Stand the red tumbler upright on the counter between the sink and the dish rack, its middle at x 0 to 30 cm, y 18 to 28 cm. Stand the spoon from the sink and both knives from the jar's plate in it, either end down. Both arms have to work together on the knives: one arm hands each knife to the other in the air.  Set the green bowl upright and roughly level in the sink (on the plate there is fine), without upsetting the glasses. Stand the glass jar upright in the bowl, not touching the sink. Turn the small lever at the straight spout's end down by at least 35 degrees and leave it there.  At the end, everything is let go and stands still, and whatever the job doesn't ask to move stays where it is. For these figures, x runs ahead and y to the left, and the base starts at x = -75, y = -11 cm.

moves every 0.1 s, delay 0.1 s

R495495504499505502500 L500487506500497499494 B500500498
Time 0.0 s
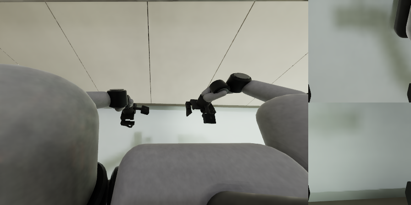C546 R558606321496600497400496505089e620543262 L465617321497600501504501400089e413528267

R490488508499510503500 L499472514501494498493
R483480513498518506500 L499453523502491496482
R478472518498522508500e497483506 L497440529502488495486
R475468520497525509500e496481508 L495434531502486495479e507469497
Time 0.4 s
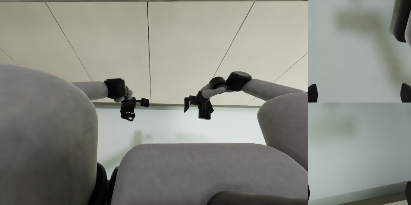C546 R554602324489599495403491524089e619543263 L466605326503600500512500401072e414524267

R474464524498527509500 L495435530502486495487e509470500
R474463526498527509500 L497434531502487495480
R472466522497526510500 L502434531502489494487
R470466520498526510500e493487511 L501450523502491496487
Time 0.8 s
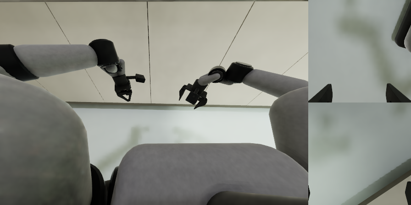C546 R545591333476597496422483561089e618539267 L464581338509600503531500405045e416515266

R470466519498526510500e492484513 L502464516501493497495
R472463522498526510500 L503482506500497498500
R472462524499527510500 L502492503
R472467520498525509500 L501496501
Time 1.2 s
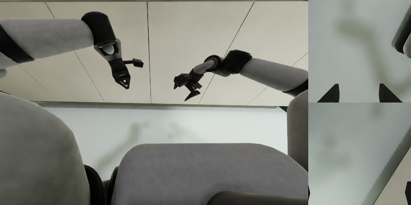C546 R534579341462593503454478586089e615536272 L464570343512599505538500407036e418512269

R474469518498523509500e485492522 L500496501
R478475512499516507500e488489516 L500496501
R487480510500511504500 L500496501
R492488505500505502500 L500496501
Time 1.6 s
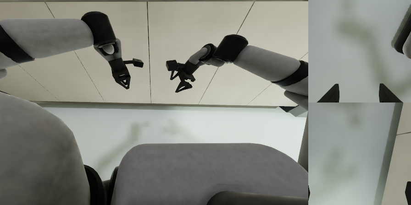C546 R525570347455589512484479596089e610535279 L464569343512599505538500407036e418512268

R496495502 L500497501
R499497501
R500497500
R499497500
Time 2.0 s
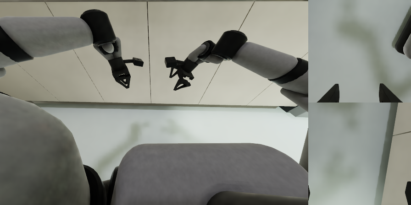C546 R524568348455588513487479597089e609535281 L464569343512599505538500407036e418511268

R499497500
R500498499
hold
hold
hold
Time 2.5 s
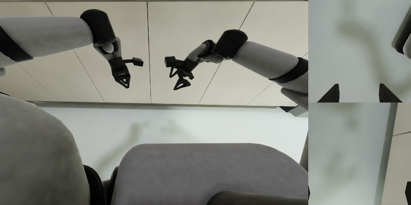C546 R524568348455588513487479597089e609534281 L464569343512599505538500408036e418511268

R500492501e500493500 L500493500e500493500
R500485500e500486500 L500486500e500486500
R501481501e501481500 L501482500e499481501
R501482501e501481500 L502484499e497480503
R501481500e501479500 L502482499e496477504
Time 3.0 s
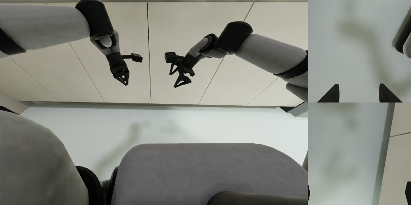C546 R524563348454588514486478597089e609530281 L464563344512599506539501408036e419508267

R501479500e501478500 L501480499e497476503
R500479500e501478500 L499479501e498476502
R500479500e501479500 L499481501e497477502
R500479500e501478500 L500480500e497476503
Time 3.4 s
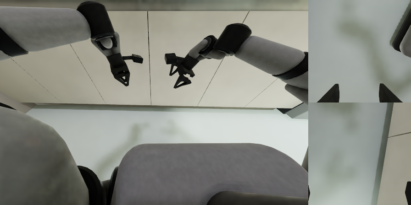C546 R523564348454588513485478597089e609531282 L464564343512599506540500408036e420508267

R501479501e501478500 L500479500e497476502
R500479500e501479500 L500481500e497477503
R501478500e501478500 L500480500e497475503
R501479500e501478500 L500479500e497475502
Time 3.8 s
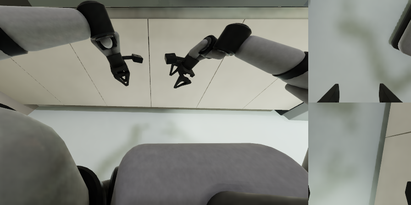C546 R525563349455588514487478597089e610530281 L466563345512599506538500408036e420508269

R500480500e501479500 L500481500e496477503
R501478501e501478501 L501480499e496476504
R501478501e501478500 L500479499e497475503
R500479500e501479501 L499481499e496476503
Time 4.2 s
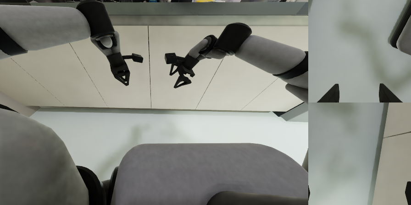C547 R523561345454588513485478597089e609527279 L464561340512599506540500408036e419505264

R500478500e502478501 L500480500e496475503
R501478500e501478500 L500479500e497475503
R500479499e501478500 L499480500e497476502
R500480499e501479500 L498481500e497477502
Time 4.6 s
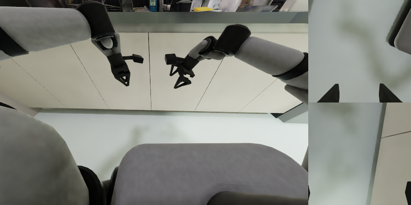C546 R525562349455588513486479597089e610529283 L466562344513599505539500408036e421506268

R500478500e501478500 L499480500e497475503
R501478500e501478500 L500479500e497475502
R500479500e501479500 L499481501e496477503
R500479500e501478501 L500480500e496475503
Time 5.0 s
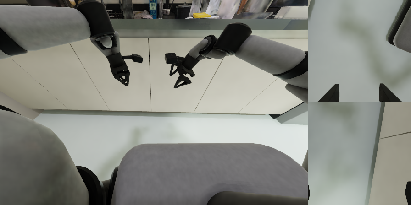C546 R524559347454588513486478597089e609526280 L464559342512599506540500408036e420503266

R500479500e501478500 L500479500e497475503
R500479499e501478500 L499480500e497476502
R500478499e501479500 L498481500e497477502
R500478500e501478500 L499480499e497476502
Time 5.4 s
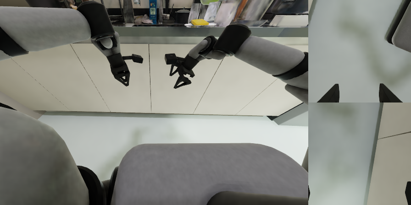C546 R523564350455588513486479597089e609530284 L464563345513599506540500408036e419508269

R500479500e501478500 L500479500e497476502
R500479500e501479500 L500481500e497477503
R500478500e501478500 L499480500e496475503
R501479501e501478500 L499479500e497475502
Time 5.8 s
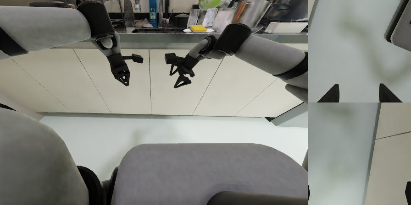C546 R524565350454588513485478597089e610531284 L465565344513599506540500408036e421509268

R500479500e501479500 L499481500e496477503
R501478500e502478501 L500479500e496475503
R501479500e501478500 L500479500e497475503
R500480500e501479501 L499482500e496476503
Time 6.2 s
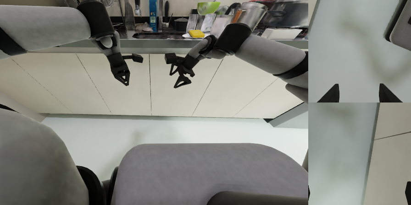C546 R524563350454588513486478597089e610529284 L465563345513599506540500408036e420507269

R501478501e501478501 L500480500e496475503
R501478501e501478501 L500479500e496475503
R500479499e501478500 L499480500e497476502
R499479499e501479500 L499481500e497477502
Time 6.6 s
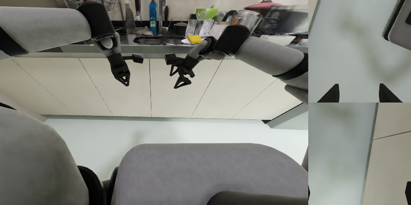C546 R524565346455588513486479597089e609531280 L464564341513599505539500408036e419508265

R500478500e501478501 L500480500e496475503
R501478500e501478500 L500479500e497475502
R500479499e501479500 L499481500e496477503
R500478500e501478501 L500479500e496475503
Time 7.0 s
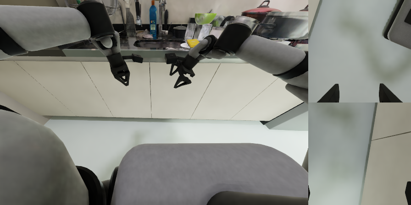C546 R524560350455588513486478597089e609527283 L465560345512599506539500408036e420505269

R500479500e501478500 L500479500e497475502
R500479500e501479500 L498481500e496476503
R500478500e502478500 L500480500e496475503
R501479500e502478500 L500479499e496475503
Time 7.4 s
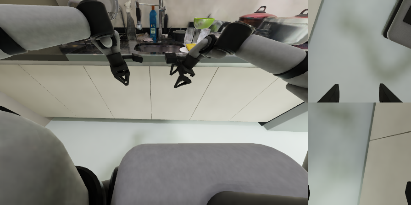C546 R524565350455588514487478597089e609531282 L465564345513599506539500408036e420509269

R500479499e501478500 L499480500e497476502
R500479499e501479500 L499481500e497477503
R500478500e501478501 L499480500e496475503
R500479500e501478500 L499479500e497475502
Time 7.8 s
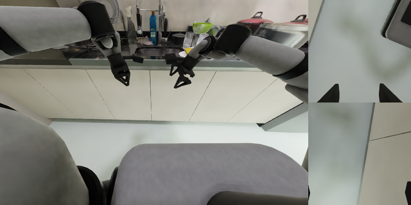C546 R526563354455588513486479597089e611530287 L467563349513599505539500408036e422507273

R500479499e501479501 L498481500e496477503
R500477500e501478501 L500480500e496475503
R500479500e501478500 L500479500e497475503
R500479500e501479501 L498482500e496476503
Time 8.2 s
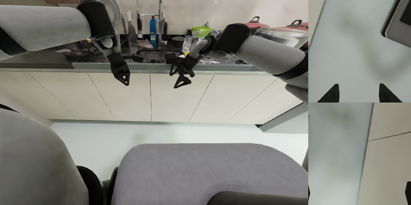C546 R523568348454588513486478597089e608534281 L463568343512599506539500408036e418512267

R501484500e502483500 L500486499e496481503
R501492500e501490500 L500492500e496488503
Re501497501 Le496495503
Re501499501 Le496497503
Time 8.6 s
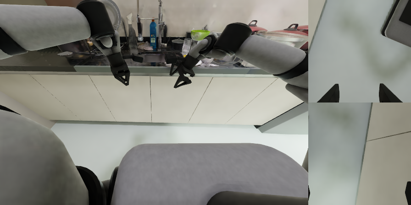C546 R522563350455588513486478597089e608530283 L463563345512599506539500408036e418507269

Re501500501 Le496497503
Re501500501 Le497497502
hold
hold
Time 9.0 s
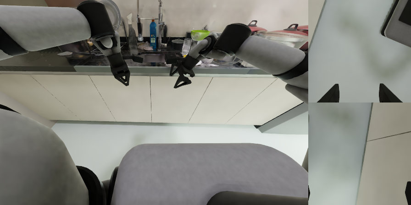C546 R522563350455588513486479597089e608530283 L463563345513599506539500408036e418507269

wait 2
R500492500e500492500 L500492500e500492500
R500484500e500485500 L500485500e500485500
R500478500e500479500 L500480500e499479500
R500477500e501478500 L502475500e498476502
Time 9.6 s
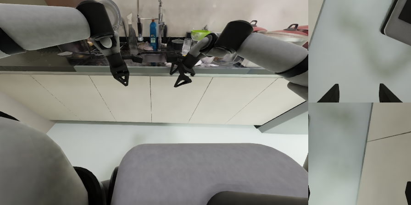C546 R522561350454588513486478597089e607528283 L462562344512599505539500408036e418505268

R500477499e501477501 L502476499e497474503
R500477500e501476501 L501474500e497473503
R499477499e501476500 L500477500e498475502
R499476500e501477500 L499478500e498476503
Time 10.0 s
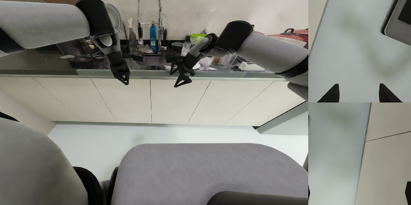C546 R525565352455588513486478597089e610531284 L466565346512599506538501408036e421509270

R500476499e501477501 L500476499e497474503
R500476500e501476500 L500476499e498474502
R499477499e501476500 L499477500e499475502
R500476500e501477500 L499478500e498476502
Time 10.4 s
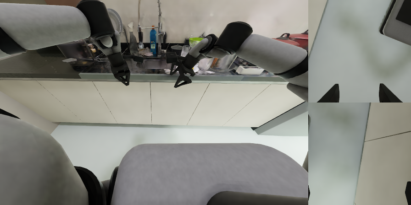C545 R526561353455588514487478597089e610528285 L466562348513599505537500407036e421505272

R500477499e501477500 L500476500e498475502
R500477499e501477500 L500475500e498475501
R499477499e501478500 L499477500e498476502
R500476499e501476501 L499476500e498474502
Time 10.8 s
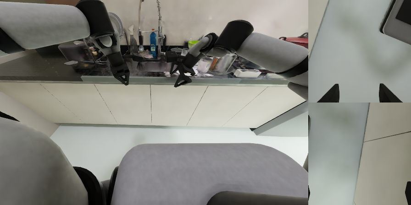C546 R523564351455588513486478597089e608531284 L463564345512599506539501408036e419508269

R500477500e501476500 L500475500e498474502
R499477499e501477501 L499477500e498476502
R500476500e501476501 L500476499e497474503
R500476500e501476500 L500475499e498474502
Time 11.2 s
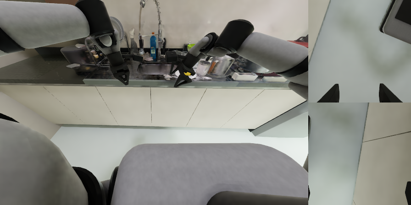C546 R525559349455588514487478597089e610525281 L466559344512599506537501407036e421503268

R500477499e501477500 L499477500e499475502
R499476499e501477500 L499478500e498476502
R500476500e501477501 L499476500e498475502
R500477500e501476500 L500476500e498475501
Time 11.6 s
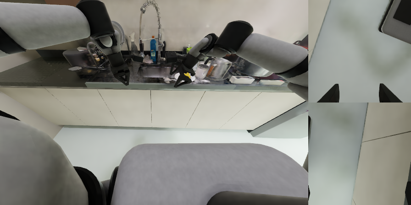C546 R525559348455588513486478597089e610525281 L466559343512599506538500408036e421503267

R499478499e501478500 L499478500e498476502
R499478499e501479501 L499479500e498477502
R500486500e501486500 L500485500e498484502
R500493500e501493500 L500492500e498492502
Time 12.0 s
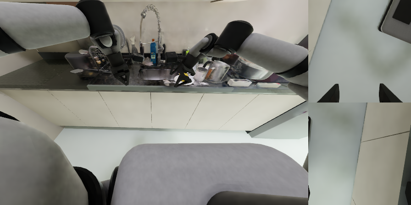C546 R524560355455588513486478597089e609527288 L464560350512599506539501408036e420504273

R499496499e501496500 L500496500e498495502
R499497499e501497501 L500497499e498495502
R500497499e501497501 L500497499e497495502
R500497499 L500497500
R500497500 L500497500
R500497500 L500497500
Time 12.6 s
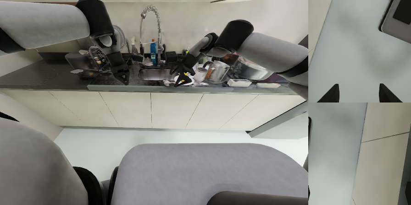C546 R524560355454588513486478597089e609526288 L464560350512599506539501408036e420504273

R500498500 L500498500
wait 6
B505499500
B510498500
B515497500
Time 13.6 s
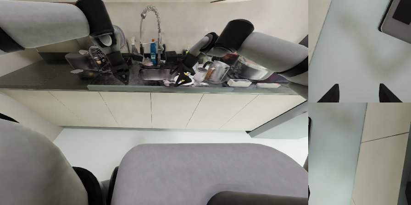C546 R524559355454588513486478597089e609526289 L464560350512599506539501408036e420504274

B518497500
B519496500
B519496500
B519496500
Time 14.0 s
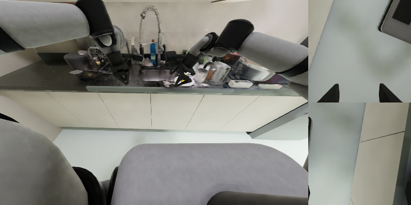C547 R523563349454588513486478597089e608530282 L463563344512599506539500408036e419507267

B519495500
B519495500
B519495500
B519496500
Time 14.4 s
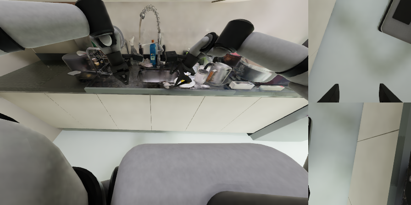C546 R526559349454588513486478597089e612525283 L467559344512599506539500408036e423503267

B519496500
B519496500
B520496500
B520495500
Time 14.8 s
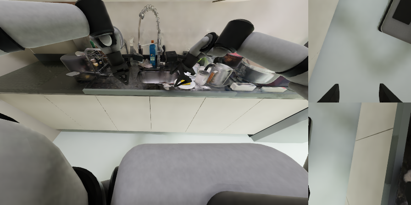C546 R525560350455588514487478597089e609527282 L465561346512599506537500407036e420505270

B520495500
B519495500
B519496500
B519496500
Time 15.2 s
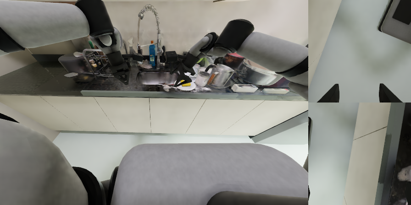C546 R525561351454588513486478597089e610528284 L465561346512599506539500408036e421505269

B519496500
B519496500
B519496500
B519495500
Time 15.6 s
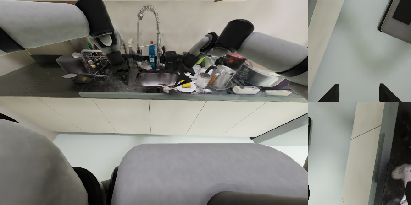C547 R524562346454588513486478597089e609529279 L465562341512599506538500408036e420506265

B519495500
B519495500
B519496500
B519496500
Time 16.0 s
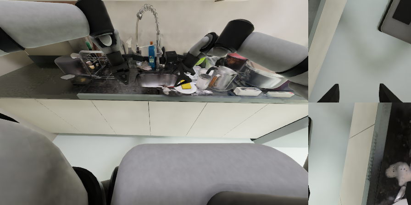C546 R526558349454588513485478596089e612525283 L467558343512599506540500408036e424503266

B519496500
B520496500
B520495500
B520495500
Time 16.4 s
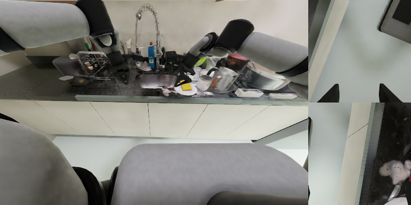C546 R524562349455588514487478597089e608529281 L464562345512599506538500407036e419506269

B519495500
B519496500
B519496500
B519496500
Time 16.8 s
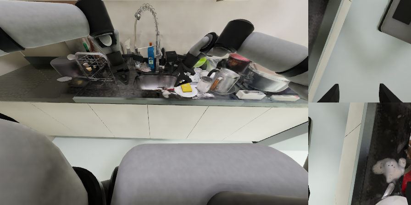C546 R524563347455588513486478597089e609530280 L465564342512599506538500408036e420508266

B519496500
B519496500
B519495500
B519495500
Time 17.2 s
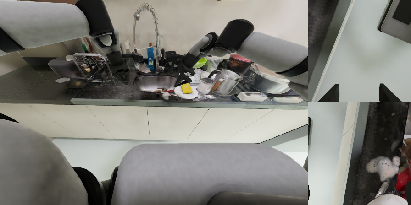C547 R525564352455588513486478597089e611531285 L466564347512599506538500408036e422508271

B519495500
B519496500
B519496500
B519496500
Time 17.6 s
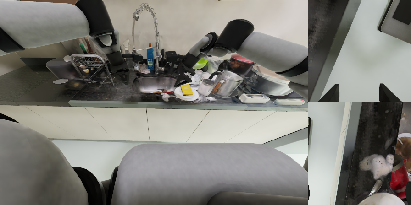C546 R523561350454588513486478597089e609528283 L464561345512599506539500408036e420505268

B519496500
B520495500
B520495500
B520495500
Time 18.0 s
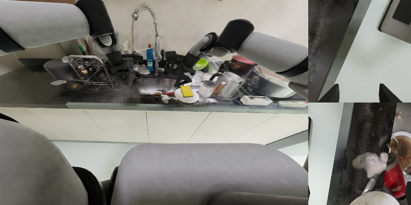C547 R525562346455588514487478597089e609529278 L465562342512599506538500407036e420507265

B519496500
B519496500
B519496500
B519496500
